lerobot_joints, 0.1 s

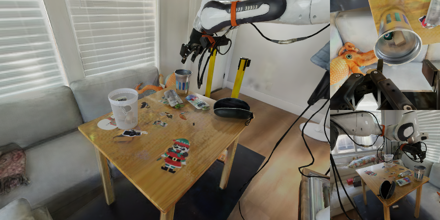R joints -11 19 -5 -81 1 125 6, 739 -202 192, 40 -13 -91, 33 94 2, 61. Camera 326 588 444, 49 -70 -53, -82 -58 0
{"j1.pos": -10.5, "j2.pos": 18.8, "j3.pos": -5.2, "j4.pos": -81.3, "j5.pos": 0.7, "j6.pos": 124.9, "j7.pos": 5.9, "grip.pos": 69}

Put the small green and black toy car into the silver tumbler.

{"j1.pos": -10.1, "j2.pos": 19.3, "j3.pos": -5.6, "j4.pos": -80.3, "j5.pos": -0.3, "j6.pos": 122.9, "j7.pos": 6.7, "grip.pos": 70}
